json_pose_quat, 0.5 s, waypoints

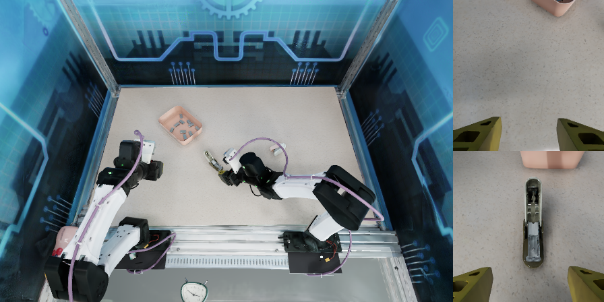R 261 4 75, 53 64 -56, 77 -63 0, 55. L 234 275 135, 57 -7 -82, -12 -99 1, 42. Camera -169 -1 944, 50 1 -86, 1 -100 0
{"right": {"position": [0.261, 0.004, 0.075], "rotation": [0.200, -0.797, -0.380, -0.424], "gripper": 0.055}, "left": {"position": [0.234, 0.275, 0.135], "rotation": [0.021, 0.953, -0.056, 0.298], "gripper": 0.042}}

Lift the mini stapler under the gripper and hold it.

{"right": {"position": [0.339, -0.049, 0.084], "rotation": [0.167, -0.936, -0.152, -0.269], "gripper": 0.070}}
